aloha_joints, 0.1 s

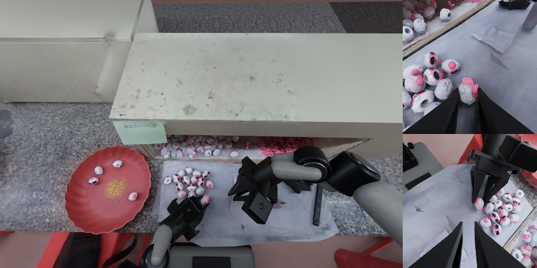R joints -33 33 -42 -80 -7 -38 -80, 412 -33 94, -34 58 -74, 62 73 28, 15. L joints 18 42 -22 -123 7 19 -21, 397 46 5, 55 -66 -51, -77 -64 0, 24. Camera 371 44 538, 43 2 -90, 2 -100 -1
[0.321, 0.739, -0.380, -2.152, 0.131, 0.339, -0.371, 0.26, -0.570, 0.578, -0.725, -1.390, -0.119, -0.667, -1.398, 0.16]

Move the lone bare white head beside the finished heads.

[0.320, 0.730, -0.382, -2.130, 0.122, 0.324, -0.375, 0.23, -0.600, 0.581, -0.770, -1.372, -0.106, -0.674, -1.382, 0.20]
